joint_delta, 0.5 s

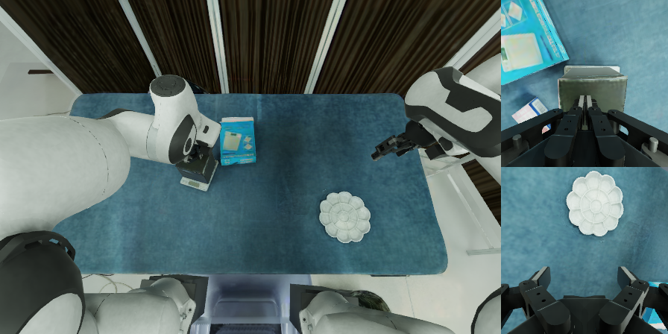R joints 0 -5 -18 -133 10 119 90, 443 -365 233, -8 22 -97, -33 91 24, 85. L joints 5 -2 -12 -147 0 145 51, 445 192 146, 0 1 -100, -97 24 0, 1. Camera 115 0 870, 38 3 -92, 7 -100 0

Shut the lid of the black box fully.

R500500500500500500500501 L497512497490498523493499
